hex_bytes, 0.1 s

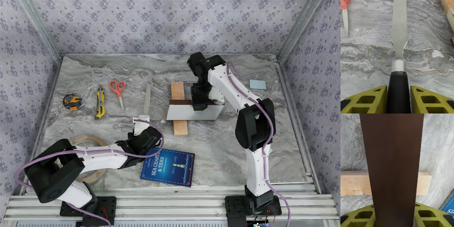R 106 844 517, -13 99 -1, 7 0 -100, 22. L -107 902 428, 2 62 79, 100 0 -3, 20. Camera 971, 0 87 49, 100 0 0

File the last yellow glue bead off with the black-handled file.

800800800800800800FFF800800800800800800FFF
